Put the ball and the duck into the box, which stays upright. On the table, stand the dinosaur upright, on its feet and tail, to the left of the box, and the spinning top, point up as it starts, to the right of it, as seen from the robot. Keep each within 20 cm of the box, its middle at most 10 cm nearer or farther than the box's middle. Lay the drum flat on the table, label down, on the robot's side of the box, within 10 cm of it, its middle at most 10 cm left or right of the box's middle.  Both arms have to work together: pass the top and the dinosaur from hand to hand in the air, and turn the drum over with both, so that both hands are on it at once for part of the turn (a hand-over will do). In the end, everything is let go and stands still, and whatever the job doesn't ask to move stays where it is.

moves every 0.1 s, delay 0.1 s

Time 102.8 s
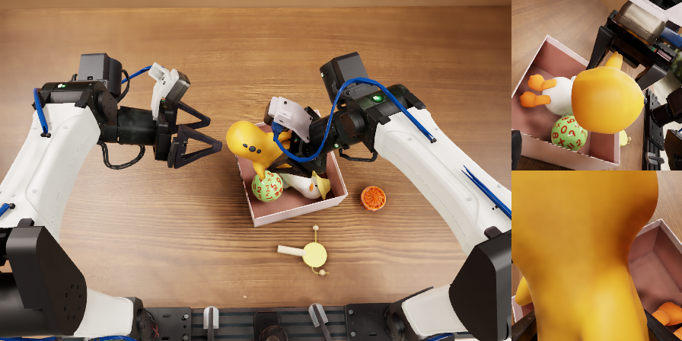C572 R508658306429570495517524595057 L484644311593536507529440426093

L521500493
L520498493497498501500
L517500495496498501500
L515501497496497501500
L508500498497497502500
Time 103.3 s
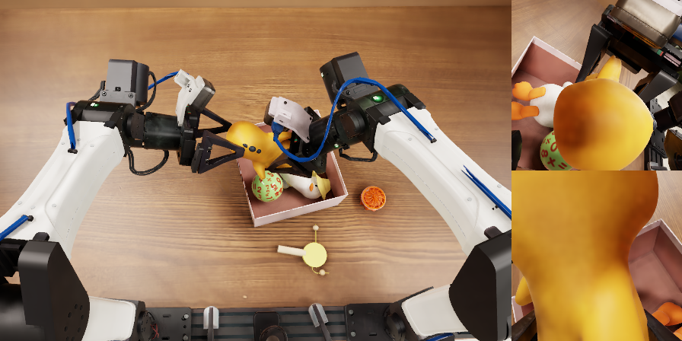C572 R508658306429570495517524595057 L493646310594535506527440425093

L507498498497497502500
L507497499
L507497499
L506497499
L505496500
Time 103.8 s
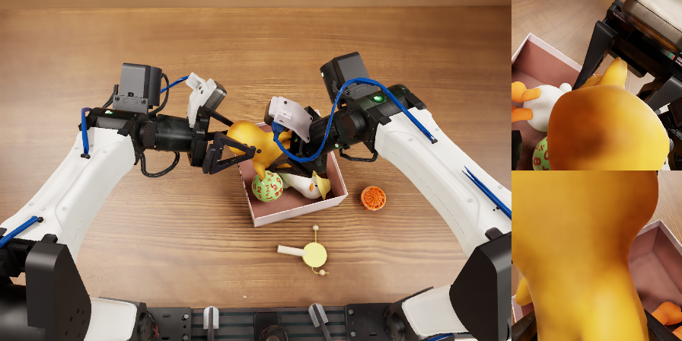C572 R508658306429571495517524596057 L497648310594535505528437427093

L505496499
L504496499
L504496500
L504495500502498501500
L502495500502498501500
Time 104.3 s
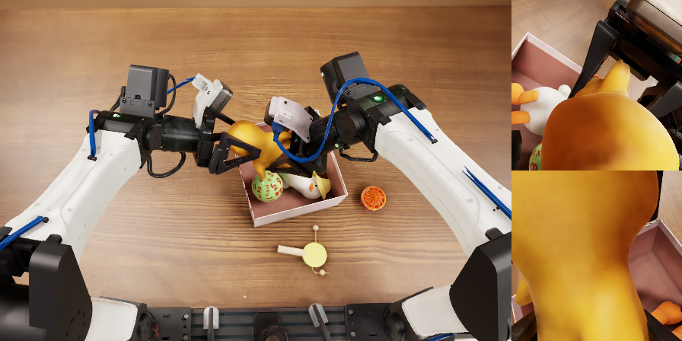C572 R508658306429571495517524596057 L499649310593535505528437428093

L500495499
L500494500502498502500
L500493500503499502500
L499493500503499501500
L499493500503499501500
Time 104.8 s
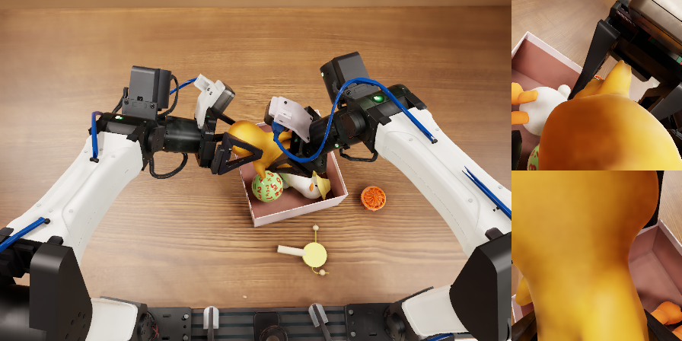C572 R508658306429571495517524596057 L500649310593536506529437428093

L499496500
hold
hold
hold
hold
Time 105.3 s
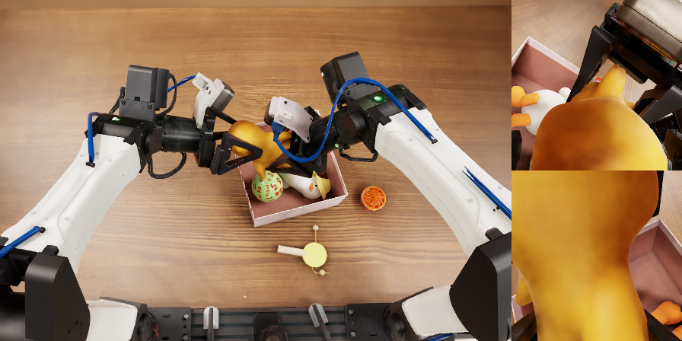C572 R508658306429571495517524596057 L500648310593536507530438427093

L500500500500500500460
L500500500500500500460
L500500500500500500460
L500501501500500500460
L500501501500500500460
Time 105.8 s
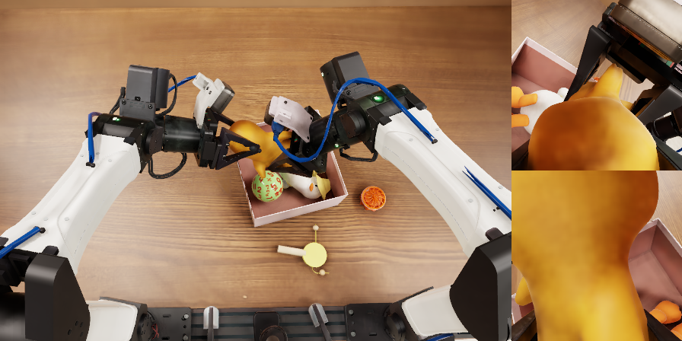C572 R509658306430571496518523596057 L500648309593536507529438427058

L500501501500500500460
L500501501500500500460
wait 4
R500499499499500501526
R500499499499500501526
R500499499499500501521
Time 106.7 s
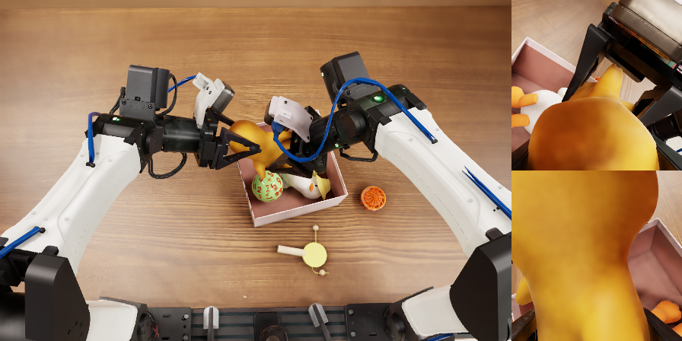C572 R508658306429571496518523596071 L500648309593536507530439427058

hold
R501502500
R501502500
R511491501501501499500
R521479502502501500500
R519476506505501501500
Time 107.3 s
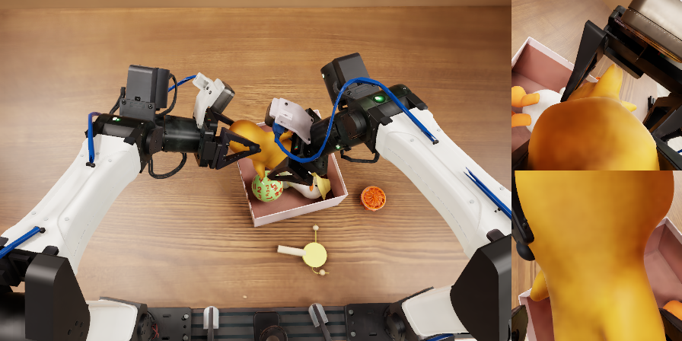C572 R510657304429571493517526595082 L500648309593536507529439427058

R526476507505505500500 L498499503
R531479504504508498500 L496497505501498501490
R530484504503509497500 L496495505
R529489505503511496500 L483490504502499502490
R529496504502513494500 L469484503501500503490
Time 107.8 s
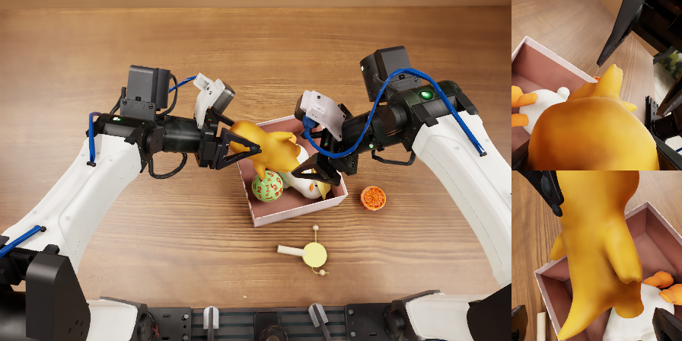C572 R520649304429571500525525594082 L499648309593537506530437429058

R528501503500513493500 L468480507507501502490
R532504501498517492500 L476472507515506507490
R537504501497520491500 L483467501516510514490
R542503500497523490500 L485470502519512519490
R543502500497524490500 L483480504521512522490
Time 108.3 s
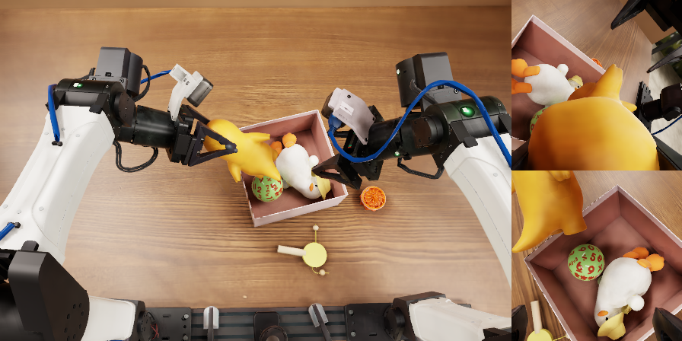C572 R530645303434574514541519589082 L489640307588547501534437430058

R543503500497524490500 L482495503518512524490
R544504500496524490500 L481503501515511526490
R543504499496524491500 L482511500514511526490
R542504499496523491500 L483516498512512527490
R540504499496522491500 L482522498511511527490
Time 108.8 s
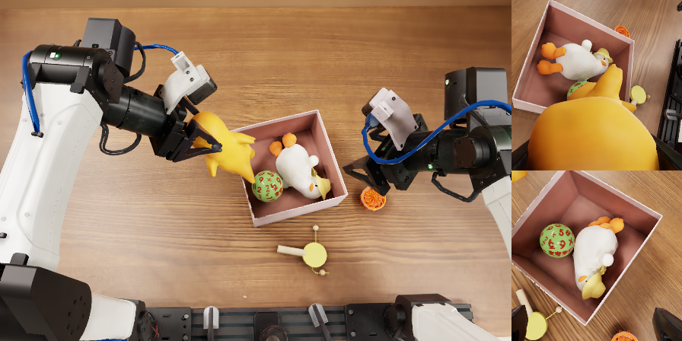C572 R545642302447579530564514575082 L483638307572570501539461416058

R539504499497522492500 L481525499511511527490
R537505499497521492500 L481531498510510526490
R536504498496520493500 L481536496508509524490
R534505498496519493500 L482536493506508521490
R534504499496518493500 L484532493506507519490
